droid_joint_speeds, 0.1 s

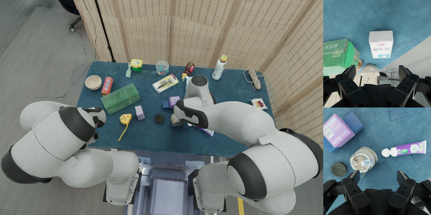R joints 12 -17 11 -158 5 141 0, 352 -105 176, 0 0 -100, -44 -90 0, 75. L joints 5 -12 40 -165 -149 157 -52, 301 493 121, 69 27 -67, -37 93 -1, 85. Camera -113 26 1106, 47 3 -88, 8 -100 1

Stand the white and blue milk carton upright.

[0.00, 0.00, 0.00, 0.00, 0.00, 0.00, 0.00, 0.12, 0.00, 0.17, 0.00, 0.01, -0.10, -0.16, -0.02, 0.00]
